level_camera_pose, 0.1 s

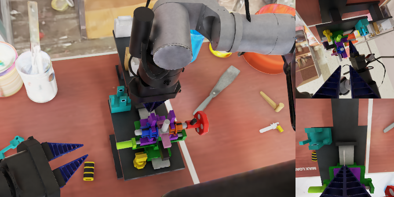R 93 642 385, -2 100 9, 97 0 24, 2. L -58 564 226, 68 43 59, -49 -33 81, 21. Camera 856, 11 83 54, 99 -14 0
R523660346498600509597500524002 L485641306568543559451467581021

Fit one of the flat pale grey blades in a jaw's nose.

R523661347500600501597500524000 L485641306568543559451467581022
